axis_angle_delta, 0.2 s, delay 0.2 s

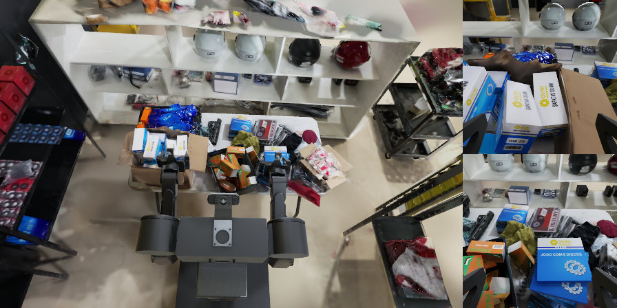R 436 -225 348, 92 1 -40, 1 -100 -1, 97. L 441 241 366, 94 3 -34, 3 -100 -2, 99. Camera -174 -9 1439, 50 -1 -87, 2 -100 2

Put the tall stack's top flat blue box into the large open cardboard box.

right position: 4.9 -1.7 -3.8; rotation: -0.01 1.00 0.03 11.4; gripper: 8.4
